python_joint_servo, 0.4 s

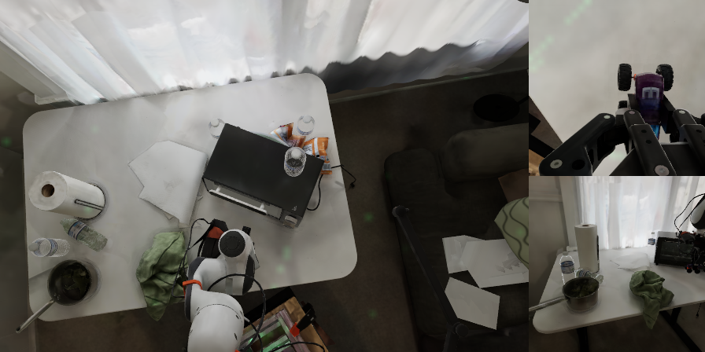R joints -24 4 -12 -154 -2 158 105, 332 -239 98, -2 0 -100, 67 -75 -1, 25. Camera 261 -321 1553, 17 -7 -98, -52 -85 -2
arm.servo_j([-0.415, 0.069, -0.208, -2.688, -0.031, 2.758, 1.837])
arm.gripper.move(0.025)

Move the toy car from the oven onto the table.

arm.servo_j([-0.447, 0.222, -0.158, -2.672, 0.085, 2.910, 1.737])
arm.gripper.move(0.000)
